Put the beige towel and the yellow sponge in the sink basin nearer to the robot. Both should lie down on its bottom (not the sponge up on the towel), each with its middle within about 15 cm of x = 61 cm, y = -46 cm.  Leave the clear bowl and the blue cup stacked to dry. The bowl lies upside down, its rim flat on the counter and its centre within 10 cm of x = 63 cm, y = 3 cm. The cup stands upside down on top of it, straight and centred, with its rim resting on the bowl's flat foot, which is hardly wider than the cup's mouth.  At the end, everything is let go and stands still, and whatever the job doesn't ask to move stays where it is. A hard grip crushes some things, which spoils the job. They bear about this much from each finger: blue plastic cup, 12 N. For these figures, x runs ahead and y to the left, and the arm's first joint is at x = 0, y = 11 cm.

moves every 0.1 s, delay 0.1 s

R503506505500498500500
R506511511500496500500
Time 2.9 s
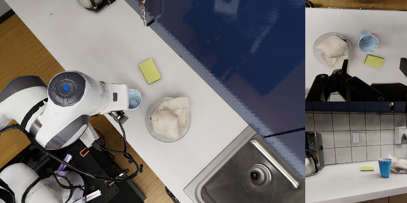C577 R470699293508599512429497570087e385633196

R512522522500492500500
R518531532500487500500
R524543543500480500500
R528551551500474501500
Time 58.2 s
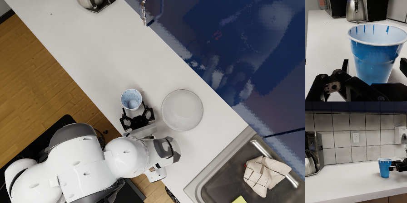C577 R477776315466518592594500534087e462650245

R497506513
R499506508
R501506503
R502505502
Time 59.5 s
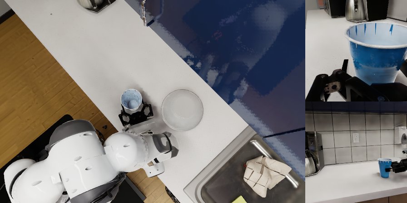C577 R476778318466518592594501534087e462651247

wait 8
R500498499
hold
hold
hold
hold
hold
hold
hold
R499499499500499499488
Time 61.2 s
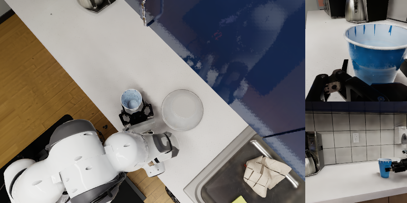C577 R476777318466517593594501534087e462652247

R499499500500499499488
R499499500500499499490
hold
hold
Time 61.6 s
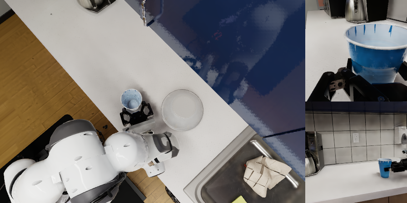C577 R476777318466517593594501534075e462651247

hold
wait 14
R500493499
R500484499
R500468499501500497500
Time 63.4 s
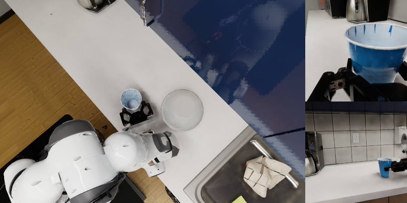C577 R476776318466517592594499535075e461650246

R500453499502501493500
R502442498507501479500
R503436497512501466500
R507440495515501456500
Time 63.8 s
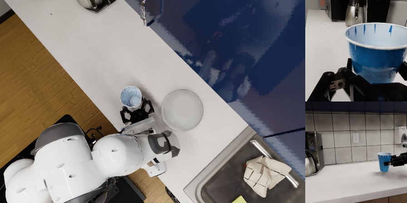C577 R479763319467516593592481535075e454643242

R511446494517503451500
R517456494518504449500
R522463495519504448500
R527469495519504448500
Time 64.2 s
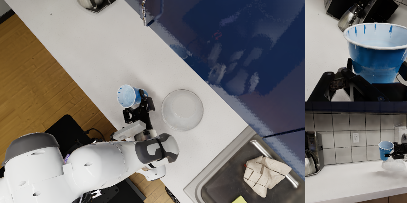C577 R483748318474513596568432528075e444635236

R531472495520504448500
R534475495522504448500
R537478495522503448500
R541483496522503448500
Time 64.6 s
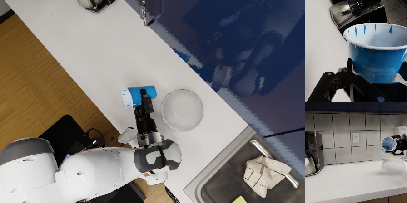C577 R490740316479506598522403511075e443634234

R544488497522502448500
R546493498522502448500
R547498498522501448500
R548500498522501448500
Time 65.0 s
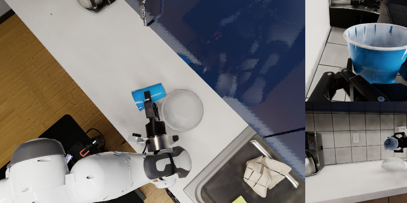C577 R500735315480497598468406490075e449638234

R548502497522500447500
R549502496522499447500
R550502495522498447500
R553505494521498447500
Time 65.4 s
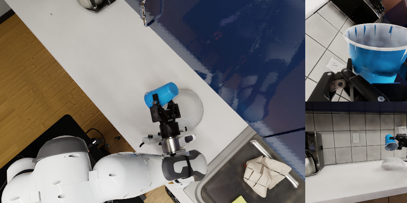C577 R513733314477488596425439474075e459645236

R555509493521498447500
R553521494519498455500
R551533494516497462500
R538543496512497476500
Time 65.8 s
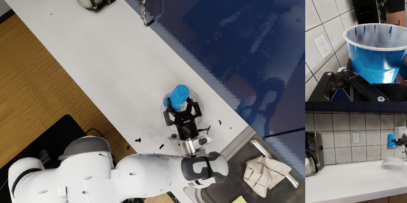C577 R528735312470486594406486468075e470656237

R526548497509497486500
R514541499507497493500
R508532499506498497500
R505518499505498498500
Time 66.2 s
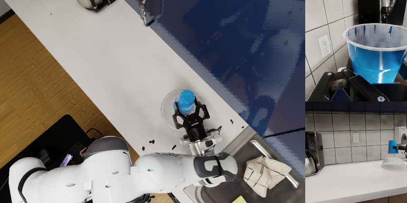C577 R533747312467486593406497466075e477667238

R505507499504499498500
R505501499504499498500
R504498498504499499500
R503499498504499499500
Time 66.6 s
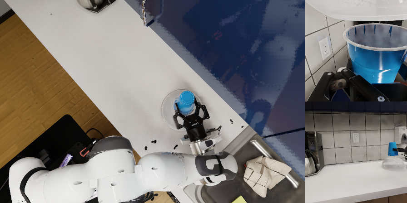C577 R533749312466486593406498465075e479670238

R502500498504500499500
R502501498504500500500
R501502498
R501502499
